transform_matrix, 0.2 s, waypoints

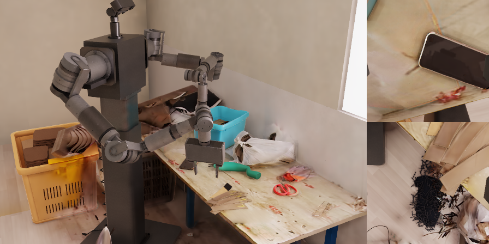R 524 -243 160, -1 26 -97, 100 4 0, 80. L 361 209 154, -2 7 -100, 37 -93 -8, 80. Camera 947 -1675 927, -32 88 -34, 94 34 0
right matrix: -0.033 0.999 -0.014 0.524 0.966 0.036 0.257 -0.243 0.257 -0.005 -0.966 0.160; gripper: 0.080
left matrix: 0.929 0.370 -0.023 0.361 0.370 -0.926 0.073 0.209 0.006 -0.076 -0.997 0.154; gripper: 0.080

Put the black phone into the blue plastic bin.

right matrix: -0.033 0.999 -0.014 0.524 0.966 0.036 0.256 -0.244 0.256 -0.005 -0.967 0.160
left matrix: 0.950 0.311 -0.027 0.360 0.312 -0.947 0.073 0.206 -0.003 -0.078 -0.997 0.151; gripper: 0.079
